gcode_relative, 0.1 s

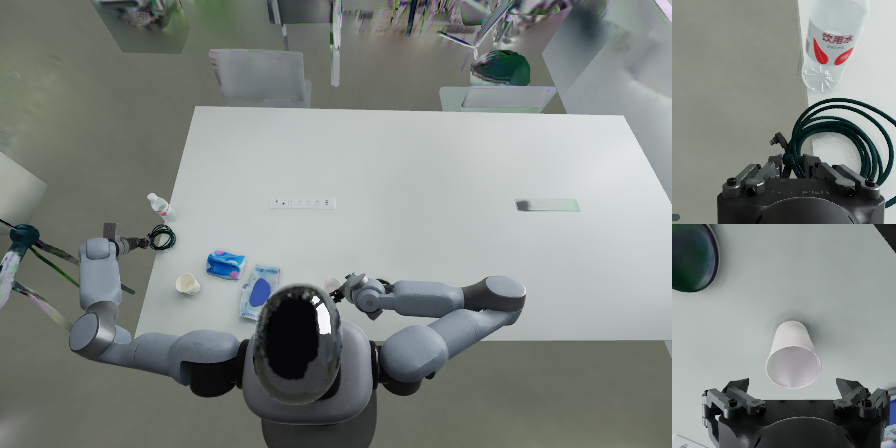R 278 -67 127, 33 30 -89, -68 74 0, 94. L 497 714 26, 52 -2 -86, -3 -100 1, 23. Camera -38 -45 1274, 45 -2 -90, 0 -100 2

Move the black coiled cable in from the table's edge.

T1 G91 G1 X0.0 Y0.0 Z0.0 A0.0 B0.0 C0.0 S94.3
T2 G91 G1 X4.4 Y-21.3 Z10.3 A0.0 B0.1 C-1.7 S12.6
